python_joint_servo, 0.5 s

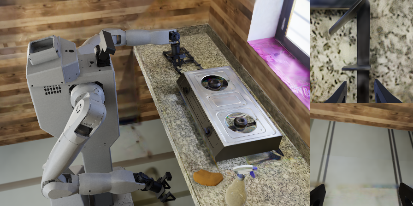R joints 38 -10 -5 116 -2 -28 -1, 362 -313 -236, 78 -9 -62, 1 -99 16, 89. L joints 60 67 -61 -76 8 14 82, 630 478 40, 6 -31 -95, -99 -16 -2, 33. Torso joints -415. Base. Camera -5 -1420 1361, 19 75 -64, 97 -24 0
right.servo_j([0.661, -0.169, -0.086, 2.020, -0.032, -0.480, -0.020])
right.gripper.move(0.089)
left.servo_j([1.045, 1.164, -1.064, -1.321, 0.132, 0.237, 1.435])
left.gripper.move(0.033)
torso.move(-0.415)
base.move(0.000, 0.000, 0.000)

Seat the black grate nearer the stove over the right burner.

left.servo_j([1.052, 1.159, -1.129, -1.308, 0.158, 0.222, 1.397])
